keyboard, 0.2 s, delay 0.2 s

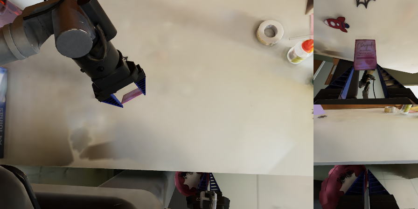R 30 889 -151, 1 53 85, 100 0 -1, 11. L -178 731 73, 21 90 -39, 88 0 47, 70. Camera 842, -15 99 7, 99 15 0

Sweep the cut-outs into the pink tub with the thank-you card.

R> x11 L> a6 w12 i1 j1 x40
